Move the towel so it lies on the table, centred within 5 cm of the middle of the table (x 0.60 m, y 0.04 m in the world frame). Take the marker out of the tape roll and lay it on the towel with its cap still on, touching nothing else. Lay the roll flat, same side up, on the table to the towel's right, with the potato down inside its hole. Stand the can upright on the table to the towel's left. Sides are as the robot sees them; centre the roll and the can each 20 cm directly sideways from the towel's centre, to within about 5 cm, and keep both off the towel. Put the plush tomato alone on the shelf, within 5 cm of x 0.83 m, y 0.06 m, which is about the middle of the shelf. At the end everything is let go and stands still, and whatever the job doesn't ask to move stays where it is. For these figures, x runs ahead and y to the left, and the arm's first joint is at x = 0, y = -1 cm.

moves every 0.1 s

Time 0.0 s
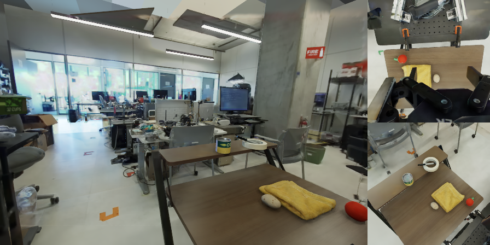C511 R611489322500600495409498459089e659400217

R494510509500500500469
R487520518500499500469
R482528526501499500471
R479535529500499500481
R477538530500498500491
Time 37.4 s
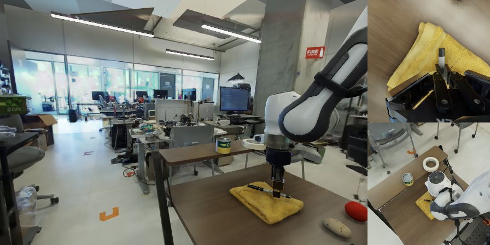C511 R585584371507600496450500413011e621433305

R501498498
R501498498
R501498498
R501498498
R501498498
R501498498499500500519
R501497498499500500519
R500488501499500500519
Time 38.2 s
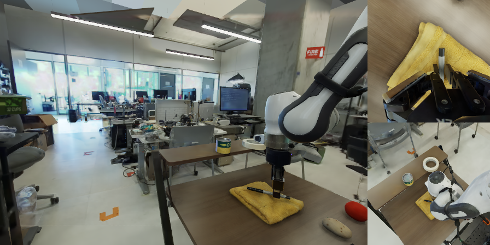C511 R584583372507600496450500413023e622433305

R500478504500500500511
R500466519
R501458532499501501500
R501454545499501502500
R500454552499501503500
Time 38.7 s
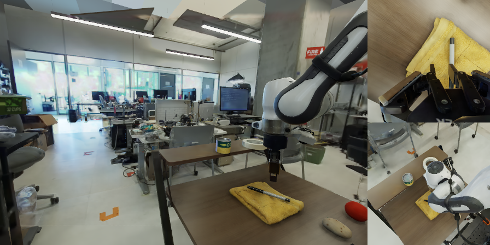C511 R585570382508600499449503414030e624429303

R498457555498501504500
R496461555498501505500
R494463556498500505500
R492466557498500505500
R491469559497500506500
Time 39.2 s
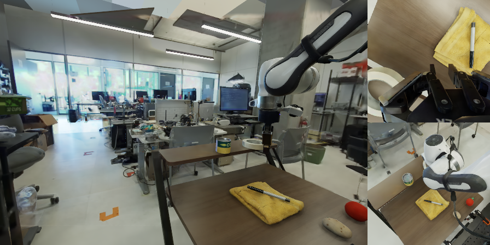C511 R587552402507600502448505415030e627430305

R490472561497500506500
R490475563497500507500
R490477565498500507500
R489493549497500506500
R489508533497499506500
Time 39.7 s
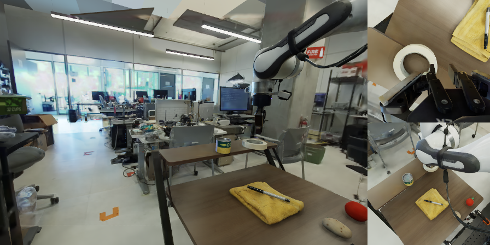C511 R587538421505600502446505416030e626440311

R489520519497498505500
R490523511497498505500
R491521507497498505500
R492518506497499505500
R493514505497499505500
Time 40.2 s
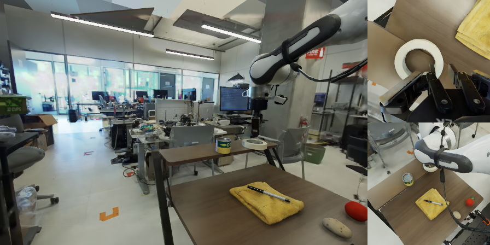C511 R586544425504600502446504416030e625447314

R493511503497499505500
R493509502497498505500
R494507501497498504500
R494507500497498504500
R494507500497499504500
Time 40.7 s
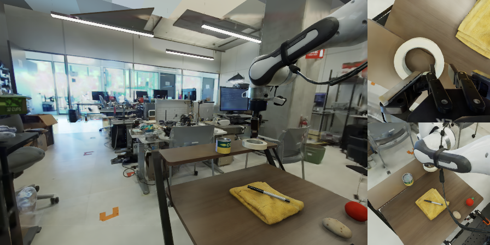C511 R585545425503600502446503416030e625449315

R495506501497499504500
R497505501498499503500
R499502502
hold
hold
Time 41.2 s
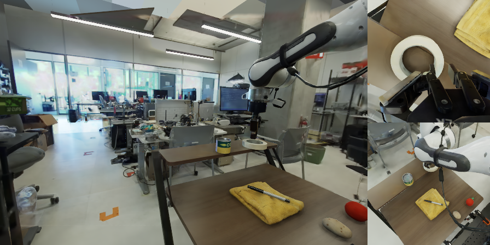C511 R585546426500600499447499415030e626452316

R499498499
R500499498
hold
hold
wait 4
R501510498500500499518
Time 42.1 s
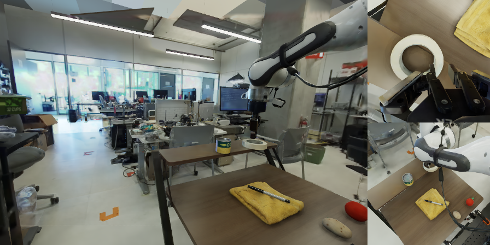C511 R584546426499600499447499415031e625453316

R501517499500500499518
R501522500501500499516
R501523502501500500507
R501521504
R501516505
